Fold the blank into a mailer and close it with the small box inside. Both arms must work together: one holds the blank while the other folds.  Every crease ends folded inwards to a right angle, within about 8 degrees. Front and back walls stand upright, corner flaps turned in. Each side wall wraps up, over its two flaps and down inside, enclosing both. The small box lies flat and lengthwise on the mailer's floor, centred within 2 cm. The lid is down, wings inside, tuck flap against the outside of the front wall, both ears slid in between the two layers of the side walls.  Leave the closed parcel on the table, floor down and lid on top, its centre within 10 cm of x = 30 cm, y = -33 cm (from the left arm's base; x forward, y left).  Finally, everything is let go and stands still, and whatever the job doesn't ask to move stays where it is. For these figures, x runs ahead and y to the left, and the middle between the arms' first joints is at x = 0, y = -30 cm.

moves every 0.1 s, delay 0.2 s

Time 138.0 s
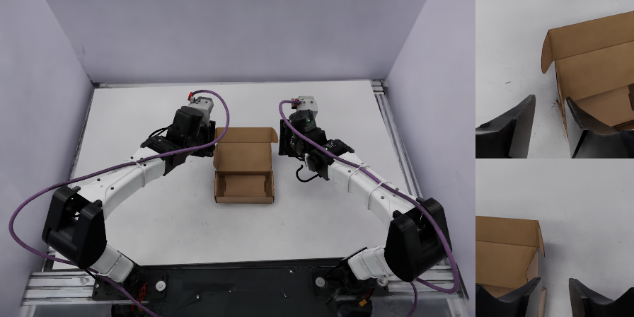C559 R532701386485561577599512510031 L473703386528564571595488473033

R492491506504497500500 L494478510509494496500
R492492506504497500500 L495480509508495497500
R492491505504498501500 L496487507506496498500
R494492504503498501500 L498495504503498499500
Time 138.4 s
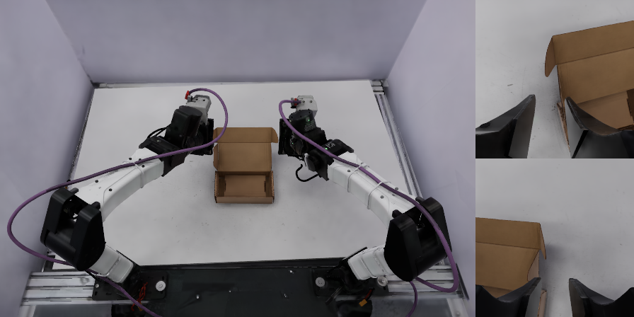C559 R531701387484561578599512511031 L472700387527561575596487476033

R496493503 L500502501
R498494503 L500504499
R499496502 L500503499
L501502499
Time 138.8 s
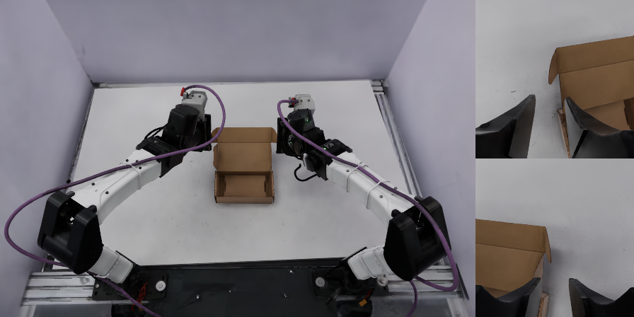C559 R530699388482559579598512513031 L472697389526557578597487478033

L501502499
L501502499
L501502499
L501502499
L501502499
L501502499
L501502499
L501502499
L501502499
L501502499
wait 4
L499508504495501499500
L498514508491501498500
R498512508492502498500 L497520512488502497500
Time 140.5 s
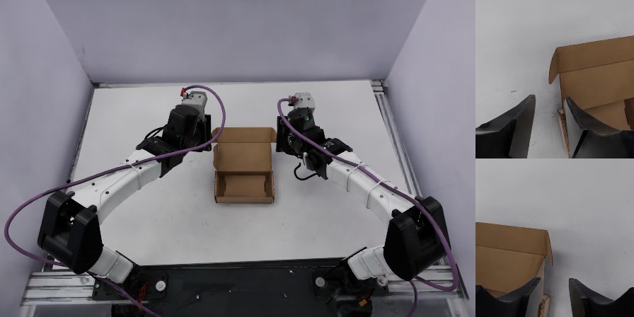C559 R529698388482558580598512513031 L472697389526557578597487478033

R495524516484503496500 L498518514487502496500
R495522515485503496500 L502508509491503496500
R499517506489502498500 L505498505496502497500
R503511499494502500500 L510498506499502497500
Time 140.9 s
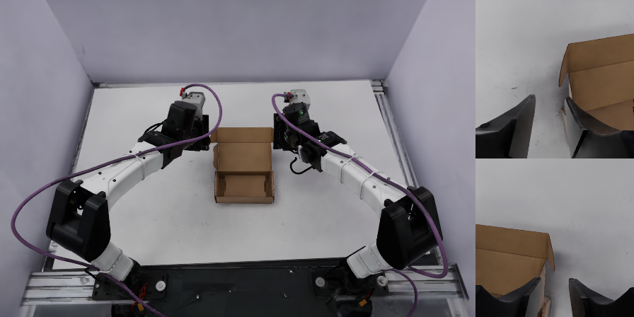C559 R527701392484563576599510513031 L469705392527565571596483479033

R500505504498502501500 L513500511
R497506510499503502500 L517504515
R494509513 L519505517
R493508513500503501500 L520499515503496502500
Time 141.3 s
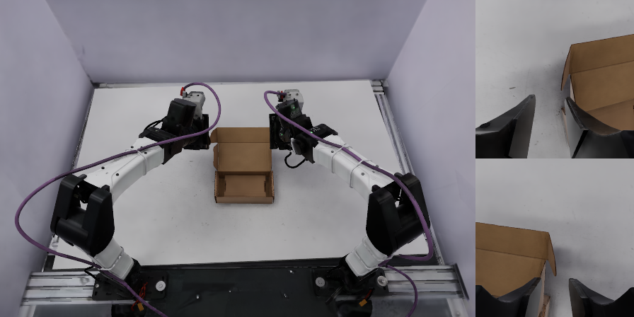C559 R526706393485569570599509512031 L470708393528568568596482479033

R492504513502504500500 L521492514504492506500
R490501514503507498494 L520490514505487511493
R490500515504510495494 L513495513504482515493
R492499512504509496479 L502500509502484513479
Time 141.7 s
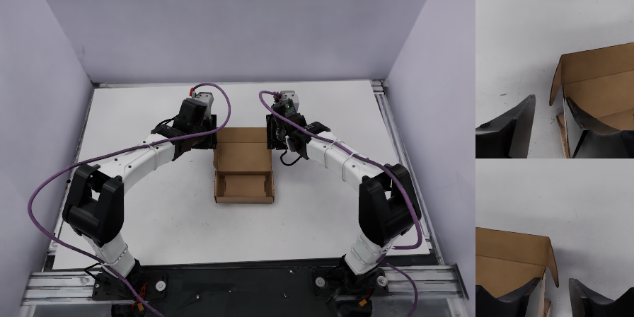C559 R525711395487572568599508511031 L476711396525569567597484481032

R498500506503507497483 L493502506501487510483
R505498502502506498488 L488499503501491507488
R506497502502505499500 L491494504502494504500
R505497501501504499500 L495493505502495502500
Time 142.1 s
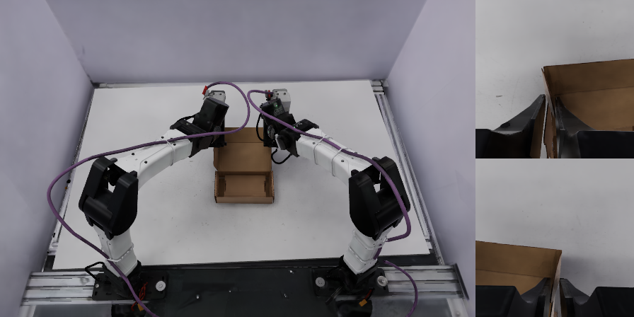C559 R521712398492571570600504507009 L479712397511571570599494490009

R504497501501504499500 L497492505502496502500
R503497501501503499500 L499493504502497501500
R502497501 L500497502
R500498500 L500502500
